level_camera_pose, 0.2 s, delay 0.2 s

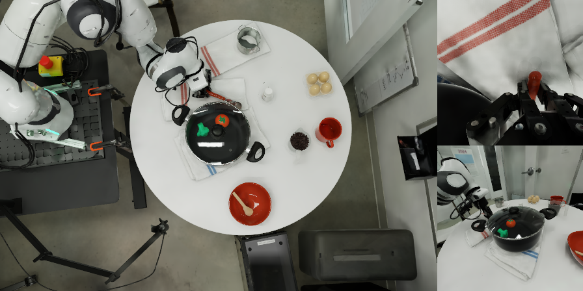R -41 1421 491, 27 95 -16, 40 4 91, 16. Camera 1444, 0 98 19, 100 0 0
R490855373527595484540504591016

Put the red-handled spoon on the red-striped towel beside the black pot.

R489857375528595488540500591000
